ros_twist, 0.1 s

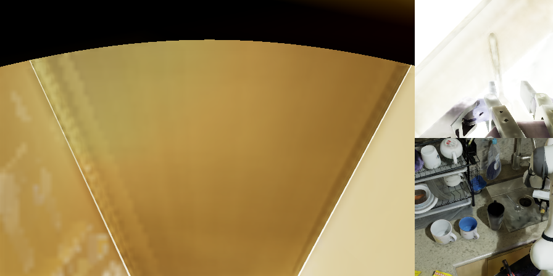R 365 -337 135, -19 9 -98, 83 54 -11, 35. Camera 531 805 1510, -12 -76 -64, -99 15 0

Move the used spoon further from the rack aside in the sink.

twist: {linear: {x: -0.003, y: -0.017, z: -0.053}, angular: {x: 0.10, y: 0.01, z: 0.13}}
gripper: {position: 0.035}
